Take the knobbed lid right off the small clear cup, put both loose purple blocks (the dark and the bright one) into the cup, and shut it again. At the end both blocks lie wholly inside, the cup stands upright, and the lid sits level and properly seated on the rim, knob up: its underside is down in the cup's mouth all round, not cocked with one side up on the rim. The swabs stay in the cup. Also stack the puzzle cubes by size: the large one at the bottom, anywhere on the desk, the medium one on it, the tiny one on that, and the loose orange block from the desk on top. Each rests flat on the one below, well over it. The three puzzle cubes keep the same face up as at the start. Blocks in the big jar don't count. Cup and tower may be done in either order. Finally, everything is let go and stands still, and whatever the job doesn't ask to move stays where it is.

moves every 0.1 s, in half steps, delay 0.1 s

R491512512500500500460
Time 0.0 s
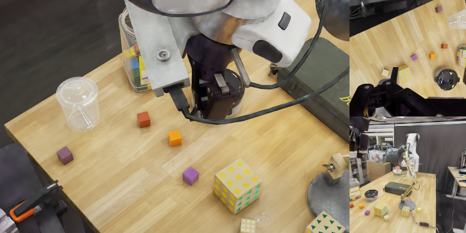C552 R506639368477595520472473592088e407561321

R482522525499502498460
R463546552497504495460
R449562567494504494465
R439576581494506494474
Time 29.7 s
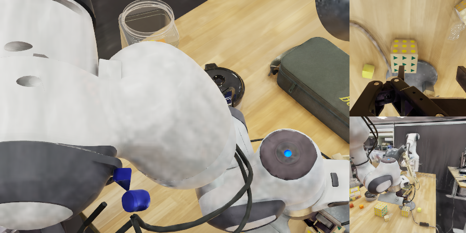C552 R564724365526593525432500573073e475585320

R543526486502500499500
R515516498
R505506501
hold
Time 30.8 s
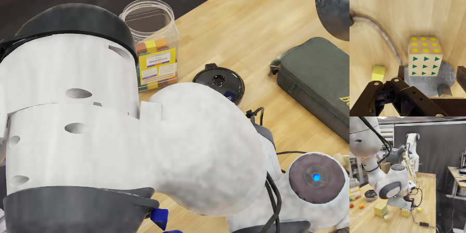C552 R574733364527593526432499573073e483595318

R526560517
R518534510
R507508500499500498460
R500502500500500500460
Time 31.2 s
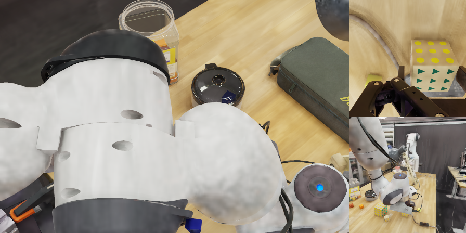C552 R578744367527593526431500573071e489604321

R501502502500500500460
R500500500500500500460
R500500500500500500460
R500502500500500500460
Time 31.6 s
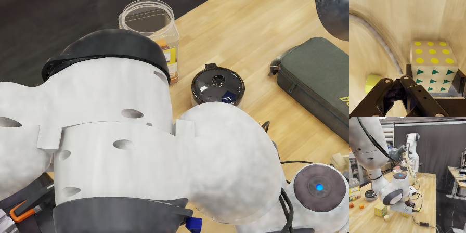C552 R578744367527593526431500573054e489604321

R498482501500502500460
R497464502
R467436519
R440426536501504502490
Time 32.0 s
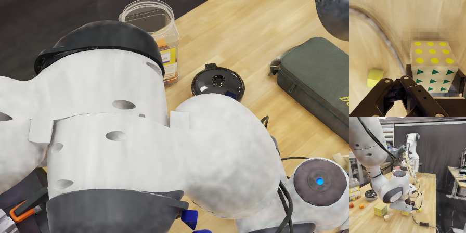C552 R577739367528593525432501573054e487600323

R412428552501508502490
R402436558500510500490
R396448564500510500490
R397452561499510498490
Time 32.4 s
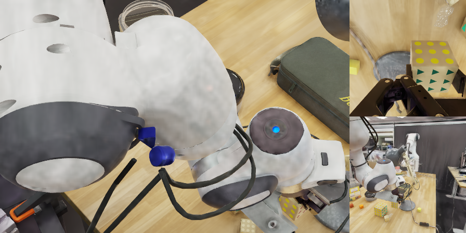C552 R559725379528593524436499577054e475584330

R404460555499510498490
R410464552500508500490
R437474535
R461482521500504500490
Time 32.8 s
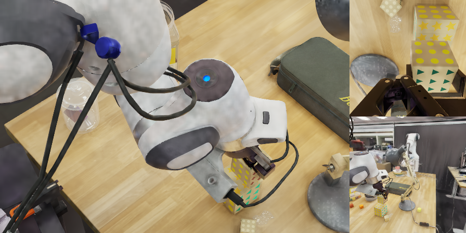C552 R540716392530593523440500580054e462574341

R487494505
R495498503
R502498496
hold
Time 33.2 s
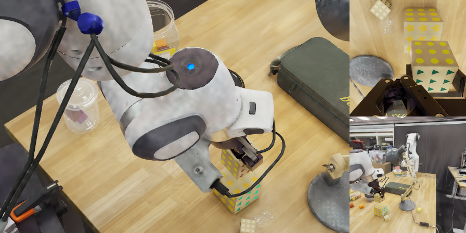C552 R536715393530593522441499581054e458572344

hold
hold
R502514499
R502530499
R504546500
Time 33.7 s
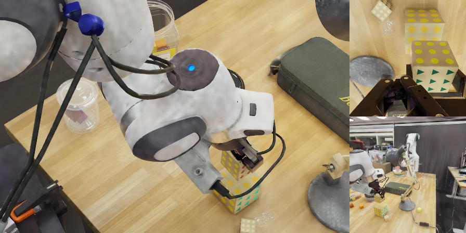C552 R536716393530593522441500581054e459572344

R505552501
R504540500
R504526500
R504508500499500498516
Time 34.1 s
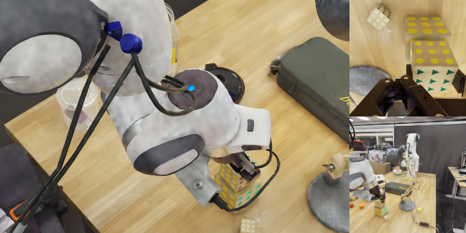C552 R536725393530593522441499581054e466578347

R503502501499500498517
R501500502499500498516
R502500499500500500511
hold
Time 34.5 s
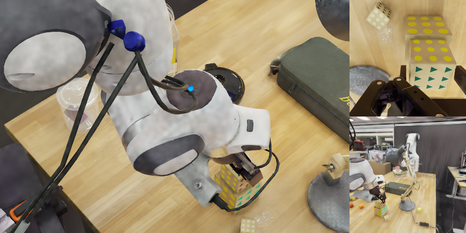C552 R537726393531593522441500581069e467578348

hold
hold
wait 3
R493482497
R488464491
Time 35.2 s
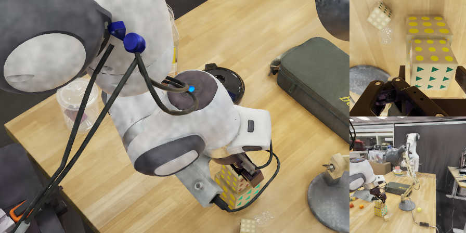C552 R537726393530593522441500581071e466578347

R483452482498494501478
R481454476497486502478
R493472472497484502480
R498484469498484501490
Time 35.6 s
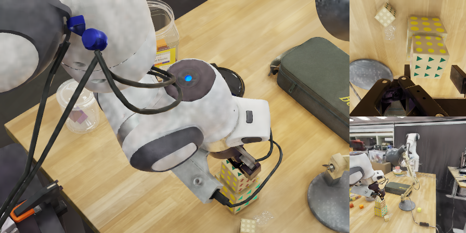C552 R534717389529593522436501577054e459572340

R500498465498476504500
R503504454498468504500
R518522433494450506500
R522538424492434507500
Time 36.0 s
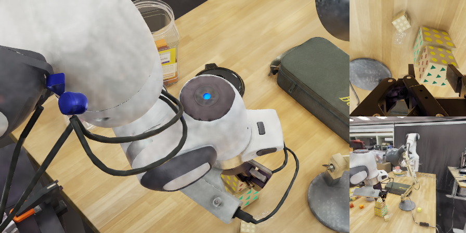C552 R535717380521595524420502561049e460573326

R527558435492434507500
R523572453492438507500
R510566489493456504500
R510550501497474502500
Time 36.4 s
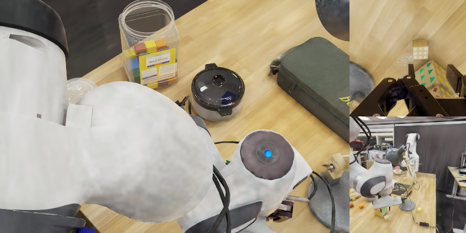C552 R539729367505597525402500518049e469583309

R501522506497488499500
R499508503
hold
hold
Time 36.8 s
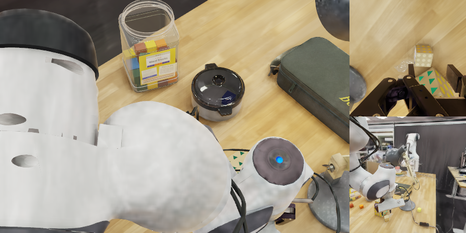C552 R539734368503597524400500510049e474588309

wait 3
R503516505500504500500
R505534509500508500500
R507560519502508499500
R508574521502508499500
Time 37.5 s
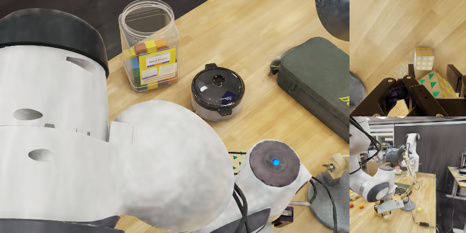C552 R539739369503597524401500514049e477590311

R506558515
R507536508
R504510500498500501460
R502504499500500500460
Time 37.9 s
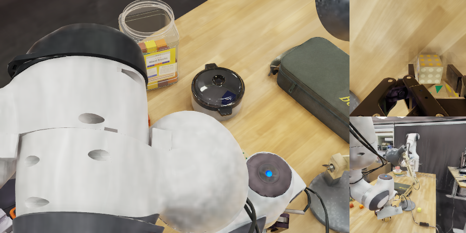C552 R540749371504597524401500516047e484597315

R501500502501500502460
R501500502501500502464
R501502502501500502471
R501502502500500500471
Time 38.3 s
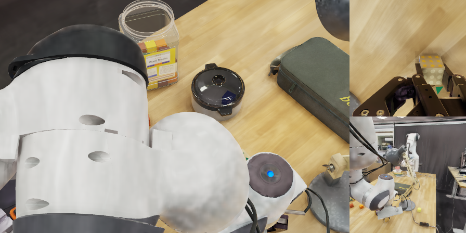C552 R540749371504597524401500516030e484597315

R501502502500498500471
hold
hold
hold
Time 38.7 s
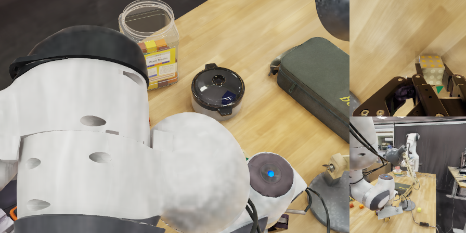C552 R541749371504597524401500516030e483596315

hold
R500482500500502500490
R500462500
R497416499500520500490
R495384499500538500490
R489366509498552501490
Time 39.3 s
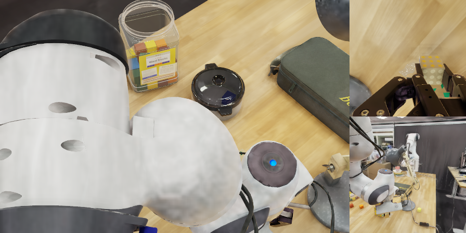C552 R542738372507597524404500527030e477590315

R488366519498560501490
R487388540498556501490
R482410552498552501490
R482456571500542500490
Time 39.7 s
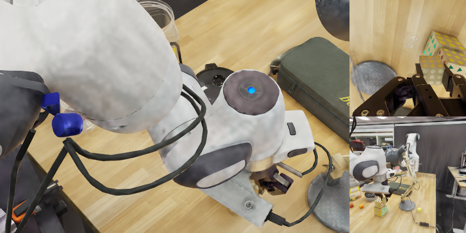C552 R540712378516597519424500565030e459572326

R482488576500534500490
R487514557500524500490
R497516534499514498490
R503508510499506498490
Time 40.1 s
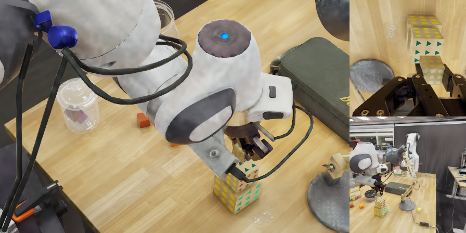C552 R537710392519597515441499581030e455569337

R500502504
R502496496
hold
hold
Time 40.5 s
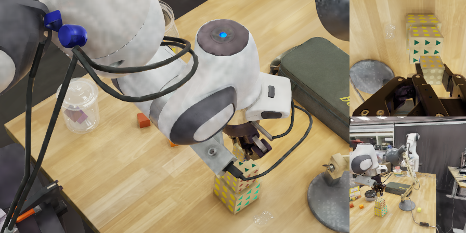C552 R537710393519597515441499581030e456570337

hold
hold
hold
R500518500
R497536499500504500490
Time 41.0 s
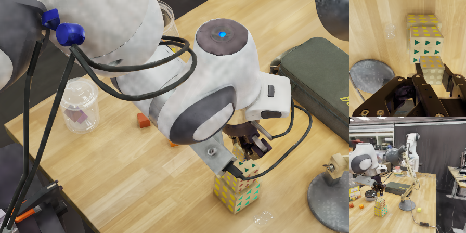C552 R537711393519597514441500581030e456570338

R499542503
R504532502
R504512500499500498517
R501504502499500498517
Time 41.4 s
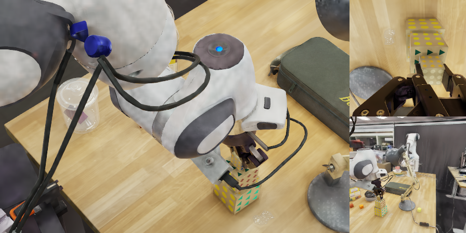C552 R537717392520597514442500582030e461573339

R501500502500500500517
R502500499500500500510
hold
hold
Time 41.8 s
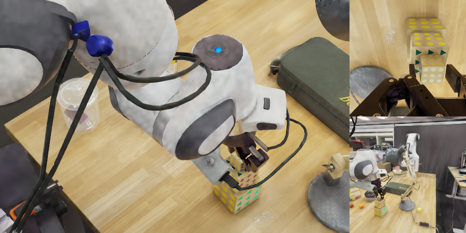C552 R537717392520597514442500582047e461573339

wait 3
R496482498
R492464495
R477440497498504504500
R464430505497506507500
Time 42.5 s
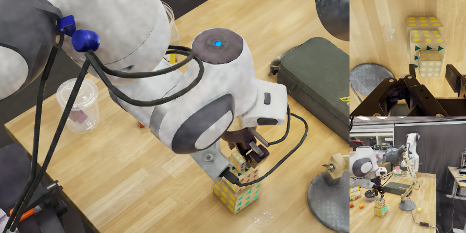C552 R536713392520597514443500582047e457571339

R445462537495508508500
R434500558496512509500
R430548581496518512500
R441562581492522514500
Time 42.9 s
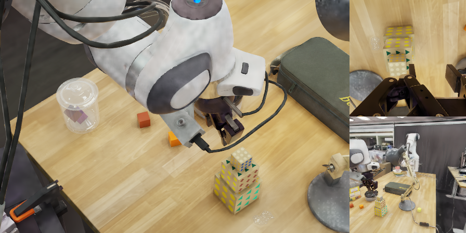C552 R523708402514599510450499586047e449567343

R446574586490522515500
R448574585492520514500
R452574573493518511500
R457574568493516509500
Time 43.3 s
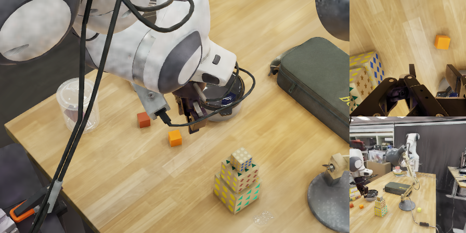C552 R510723420504600503464499593047e460575352

R476558542496510505500
R492544521497504502500
R504518502
R502506503
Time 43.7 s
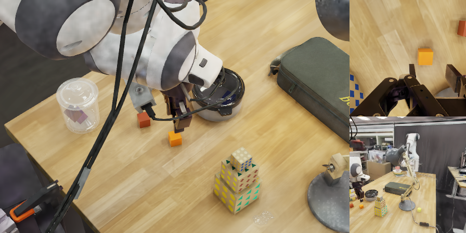C552 R505735428499600499470501595047e466583361

hold
hold
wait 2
R501516497
R499534498
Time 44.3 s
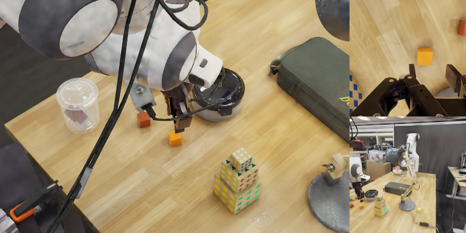C552 R505735428500600499470501595047e467584362

R498560501503498501500
R502574503
R504558502
R503534505
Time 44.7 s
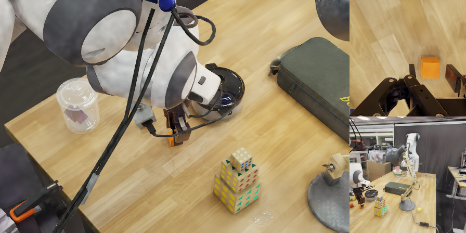C552 R504749427499600500469500595047e471591366

R502506503499498498460
R503502501499498498460
R502502499500500500460
R503500501500500500466
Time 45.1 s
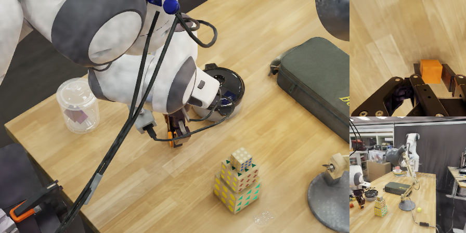C552 R504749428500600500468500595030e472593368

R501500502500500500475
R500500500500500500475
R500502500500500500475
hold
R500482500
R500464500500502500490
